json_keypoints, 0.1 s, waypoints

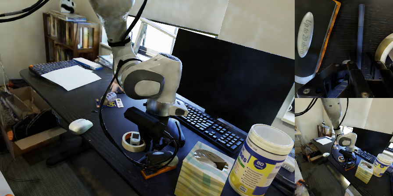R 523 -187 18, -1 0 -100, -2 100 0, 23. Camera 59 -482 483, 72 54 -43, 65 -75 15
{"arm": {"points": [523.9, -187.2, 138.2, 523.0, -208.9, 18.3, 522.2, -166.1, 18.2]}}

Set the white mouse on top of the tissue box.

{"arm": {"points": [522.8, -187.1, 170.1, 523.0, -208.6, 50.1, 521.9, -165.9, 50.1]}}
